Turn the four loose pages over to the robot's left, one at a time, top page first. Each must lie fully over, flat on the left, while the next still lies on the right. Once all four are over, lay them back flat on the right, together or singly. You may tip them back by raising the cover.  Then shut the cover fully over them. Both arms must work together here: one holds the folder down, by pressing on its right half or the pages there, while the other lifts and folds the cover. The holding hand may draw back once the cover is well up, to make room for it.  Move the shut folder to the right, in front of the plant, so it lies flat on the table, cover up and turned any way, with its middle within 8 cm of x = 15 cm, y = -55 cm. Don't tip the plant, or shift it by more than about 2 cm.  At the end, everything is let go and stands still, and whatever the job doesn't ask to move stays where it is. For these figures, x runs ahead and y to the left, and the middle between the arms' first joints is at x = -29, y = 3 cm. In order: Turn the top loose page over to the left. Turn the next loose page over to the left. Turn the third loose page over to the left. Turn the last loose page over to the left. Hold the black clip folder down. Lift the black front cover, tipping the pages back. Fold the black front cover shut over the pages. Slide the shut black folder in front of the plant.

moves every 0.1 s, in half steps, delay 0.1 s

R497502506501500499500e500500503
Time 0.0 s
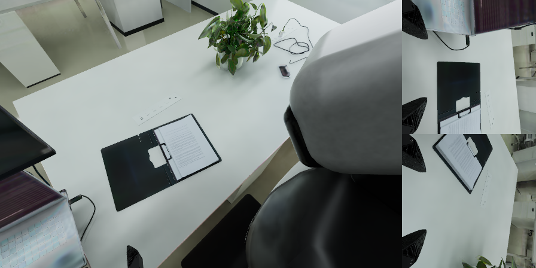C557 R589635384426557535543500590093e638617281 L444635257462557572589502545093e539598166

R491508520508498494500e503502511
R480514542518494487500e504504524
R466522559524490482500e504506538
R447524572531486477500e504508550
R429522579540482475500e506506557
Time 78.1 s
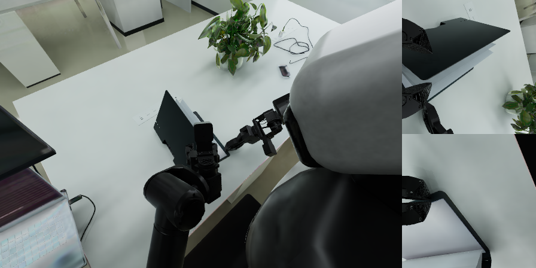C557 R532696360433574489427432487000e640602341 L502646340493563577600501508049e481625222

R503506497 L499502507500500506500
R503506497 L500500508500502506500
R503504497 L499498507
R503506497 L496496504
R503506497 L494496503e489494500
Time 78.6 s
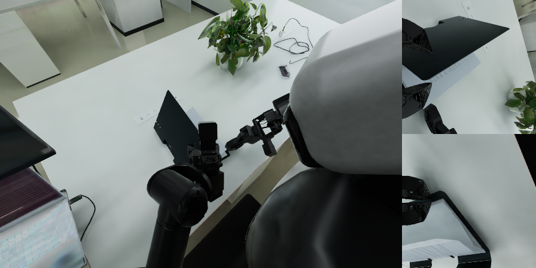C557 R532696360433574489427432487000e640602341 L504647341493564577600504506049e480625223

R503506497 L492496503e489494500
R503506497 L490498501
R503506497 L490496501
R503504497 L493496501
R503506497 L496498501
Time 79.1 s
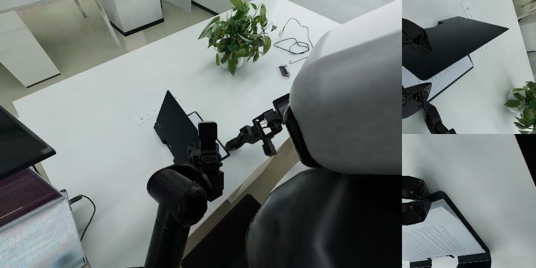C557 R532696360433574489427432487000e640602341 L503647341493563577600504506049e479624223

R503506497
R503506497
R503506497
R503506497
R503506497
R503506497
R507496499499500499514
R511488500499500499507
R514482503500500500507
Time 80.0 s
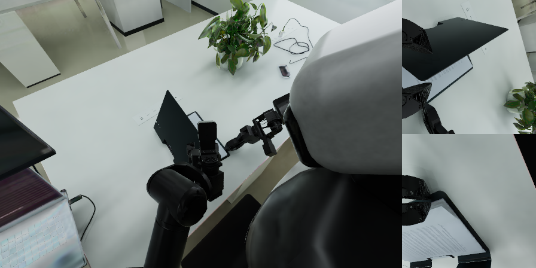C557 R533696360434574489427433488006e640601341 L503646341493563577600504506049e479624223

R513478504
R508474506500500500511
R508474509500500500511
R508474509501500501523
R510476507501500501518
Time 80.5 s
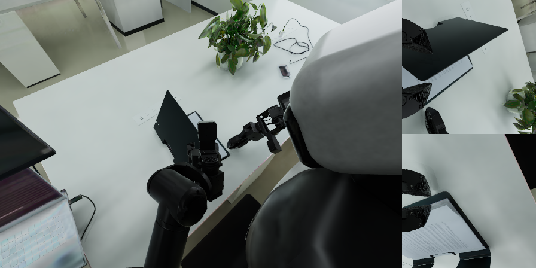C557 R536691361434574489427433488020e644597343 L503646341493563577600504506049e479624223

R510476507500500500527
R510476510499500501519
R510476510501500501528
R511478509501500501520
R511478509499500501528
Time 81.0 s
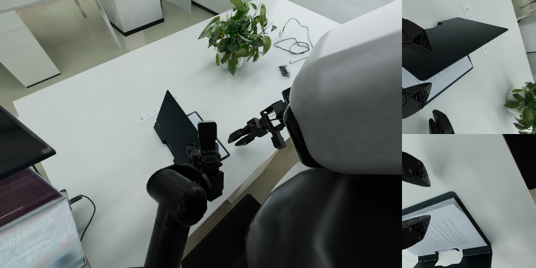C557 R539686363434574489427433487058e646591344 L503646341493563577600504506049e479624223

R511478511500500500519
R510478513500500500527
R510478510499500501520
R507484507499500501513
R501492504500500500505
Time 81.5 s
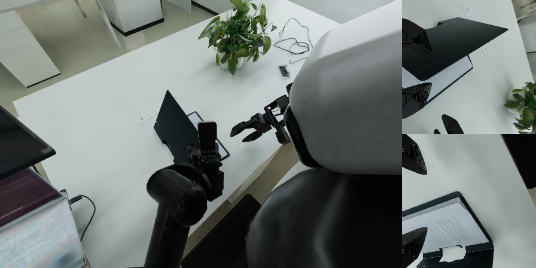C557 R542682366434574489427433488091e648587345 L503646341493563577600504506049e479624223

R496496499
R496496499
R496494499
R496494499
R497496500
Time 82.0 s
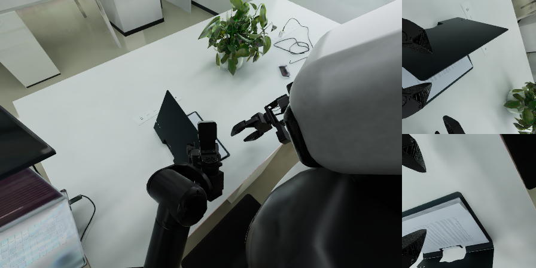C557 R542682366434574489427433488092e648587346 L503646341493563577600504506049e478624224

hold
hold
L508508511501508507505
L516516521501518516505
L524524524500524520508
L523524526500524520506
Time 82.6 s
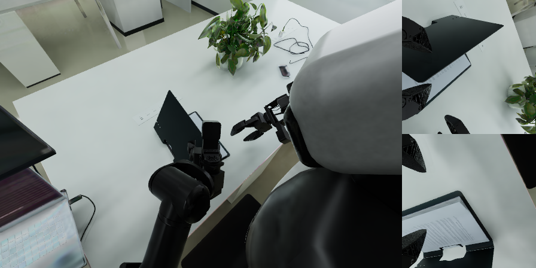C557 R542682366434574489427433488092e648586346 L505649345494562579599513497054e475622226

L523526523499524521508
L521526521500522523506
L521526518500524520508
L523526517500524520506
L517526517500522523509
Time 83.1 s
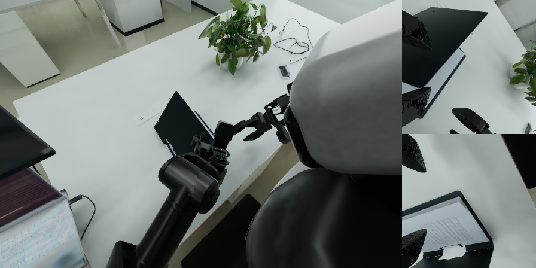C557 R542682366434574489427433488092e648586346 L510654351499560580592531478065e468617234

L521528516499524521506
L520528514500524520509
L518526513500524520506
L517528509499522521508
L517526509501522521506
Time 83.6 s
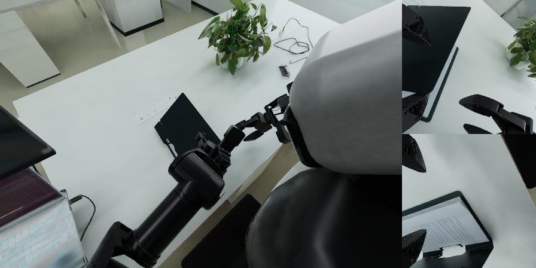C557 R542682366434574489427433488092e648586346 L513660355503560580579548461076e462610241

L523526509503524520500
L520530506501524521500
L518532504501522521500
L520532506503522523500
L520532503503522523500
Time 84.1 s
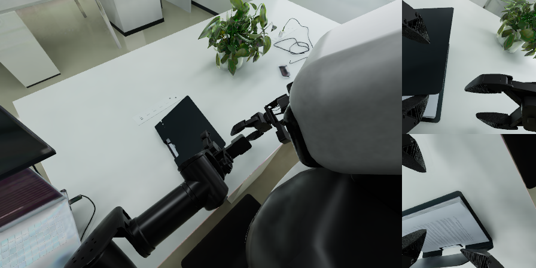C557 R542682366434574489427433488092e648586346 L518666357508558581559562449080e460605247

L520532503503522520500
L518532504503522520500e504492521
L517534503503522523500
L516532501503520523500
L514532500503522523500
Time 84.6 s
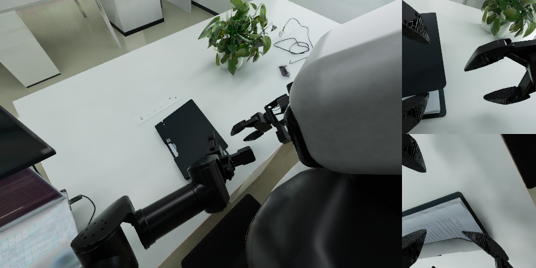C557 R542682366434574489427433488092e648586346 L522673358513557581536574443080e460602253

L514530500504522521500
L511532500503522523500
L510530499503522523500
L507526499503522523500
L504526496503518520500
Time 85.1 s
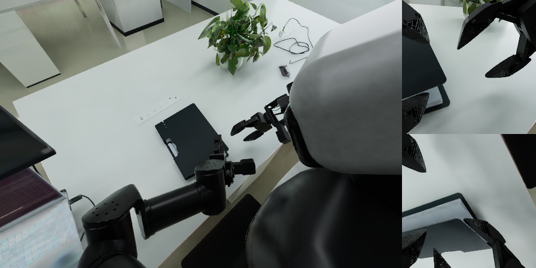C557 R542682366434574489427433488092e648586346 L525680358518557580510580441080e461599259

L504524496503516517500e506498508
L501524493501510510500
L499526490
L500522486
L501516484
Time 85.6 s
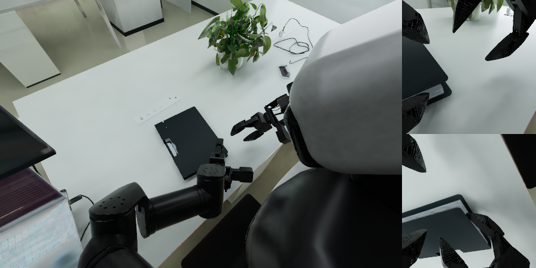C557 R542682366434574489427433488092e648586346 L525685357519557580499582442080e461599260

L503510483
L504506482
L510502479
L511502477e499514482
L509496475e496512479
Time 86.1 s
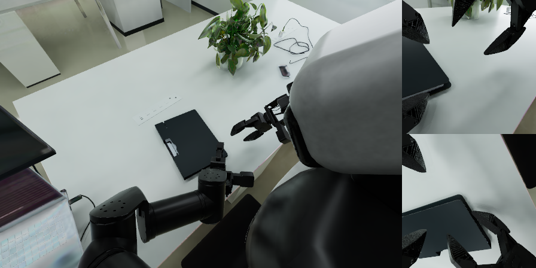C557 R542682366434574489427433488092e648586346 L526686353519556580499582443080e461600258

L504492473
L501470476
L499456476
L489448477499498499500
L482450479500496497500
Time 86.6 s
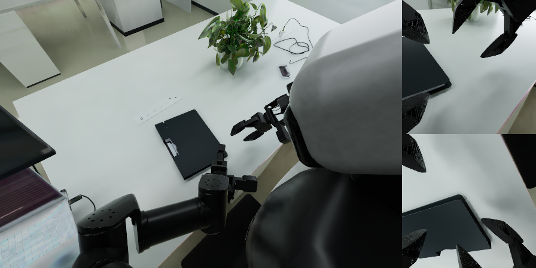C557 R542682366434574489427433488092e648586346 L525678347519557580500581442080e456598253

L462452476499494493500
L445452470497490492500
L434458470497490492500
L439464470499492493500
L436470470499492493500e468472431
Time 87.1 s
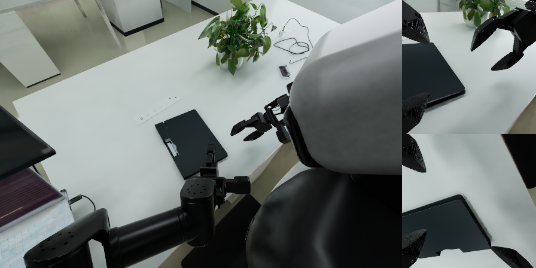C557 R542682366434574489427433488092e648586346 L512667340517556581509581442080e447590241

L439472470499492493500e472474426
L434472470499490493500
L439474473499492493500
L436478473497492494500
L432480474497492494500
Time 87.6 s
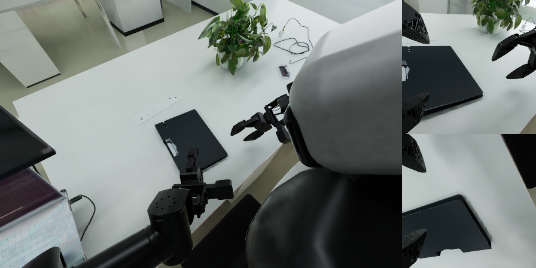C557 R542682366434574489427433488092e648586346 L498661333515556581517579442080e441582224

L432482474499490493500
L429484477499490493500
L429486477497492494500
L421488480499492496500e506480435
L442492484500494497500e507490453
